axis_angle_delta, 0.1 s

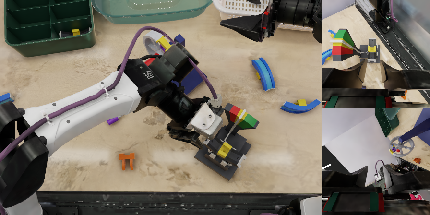R 387 -120 317, 39 87 -29, -46 -9 -88, 54. L 183 -92 129, -48 -73 -50, -83 56 -2, 42. Camera -2 -2 848, 33 1 -94, 1 -100 -1

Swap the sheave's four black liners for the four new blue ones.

right position: 0.0 0.0 0.0; gripper: 5.4
left position: 0.2 -1.6 -1.3; rotation: -0.98 0.19 -0.06 2.3; gripper: 4.2
